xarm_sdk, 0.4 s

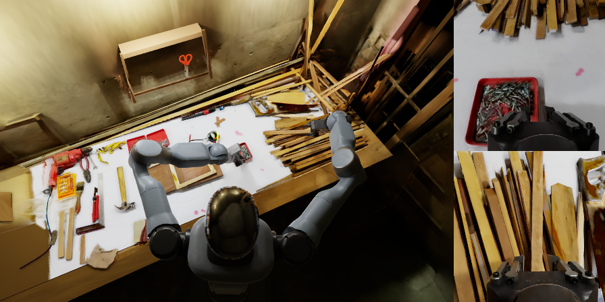R 705 -419 79, 38 25 -89, 90 11 42, 37. L 528 -65 26, 31 -45 -84, -90 -42 -11, 21. Camera -126 6 1345, 48 2 -88, 4 -100 0
right.set_servo_cartesian([705.1, -418.7, 79.4, 154.9, -10.7, 101.7])
right.set_gripper_position(305)
left.set_servo_cartesian([527.9, -64.7, 26.4, -172.6, -32.5, -68.8])
left.set_gripper_position(175)

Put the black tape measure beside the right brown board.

right.set_servo_cartesian([705.0, -418.8, 79.3, 154.9, -10.8, 101.7])
right.set_gripper_position(294)
left.set_servo_cartesian([530.5, -55.1, 99.2, -174.1, -32.6, -59.1])
left.set_gripper_position(509)
